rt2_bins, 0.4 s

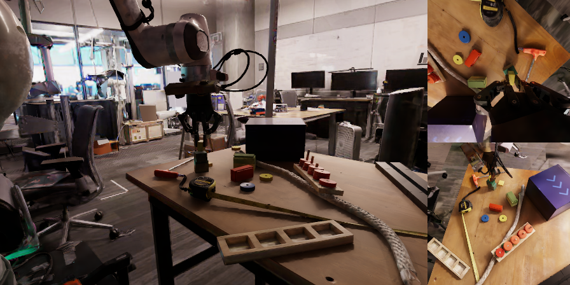R 536 305 89, 0 0 -100, -56 83 0, 15. Camera 64 -311 258, 63 75 -22, 76 -65 -3

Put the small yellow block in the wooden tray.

0 113 93 137 128 127 97 255
